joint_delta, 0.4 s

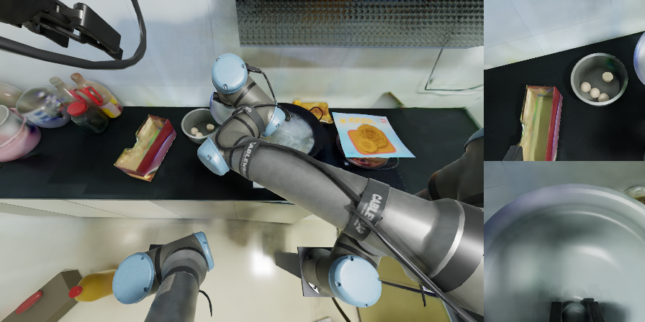R joints -37 -99 -100 -47 64 57, 576 48 296, 58 2 -81, -13 -98 -12, 22. L joints -69 -63 -84 -92 85 30, 391 276 600, 54 8 -84, -14 -97 -18, 87. Camera 79 7 773, 46 1 -89, 1 -100 0

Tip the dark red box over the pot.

R488395642407561504479 L500501500500500500499
